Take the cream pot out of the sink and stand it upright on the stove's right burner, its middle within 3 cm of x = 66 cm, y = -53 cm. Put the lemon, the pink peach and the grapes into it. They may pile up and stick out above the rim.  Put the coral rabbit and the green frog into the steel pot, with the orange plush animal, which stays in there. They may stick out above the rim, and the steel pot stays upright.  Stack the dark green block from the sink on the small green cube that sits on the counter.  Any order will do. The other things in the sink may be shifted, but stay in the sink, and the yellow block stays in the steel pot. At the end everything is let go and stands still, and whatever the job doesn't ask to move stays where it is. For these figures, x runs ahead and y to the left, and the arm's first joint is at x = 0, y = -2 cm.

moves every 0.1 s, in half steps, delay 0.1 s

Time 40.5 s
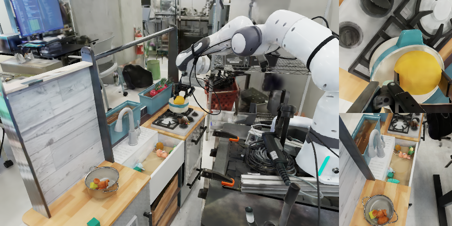C528 R514650584472596507406475476056e583542483

R497508501
R497512501
R496510503
R497506501
R499500502501502503515
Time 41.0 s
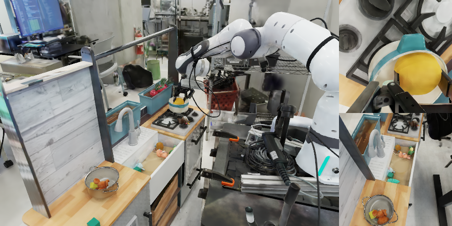C528 R513654584472596507406475476056e583544483

R498498504501502503515
R501496503500500500515
R501494503500500500508
R501494503
R501496503
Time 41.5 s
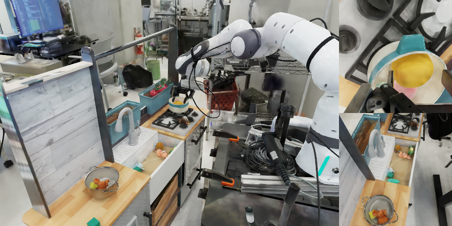C528 R513654584472596508406474476071e583544483

R502496501
hold
hold
hold
hold
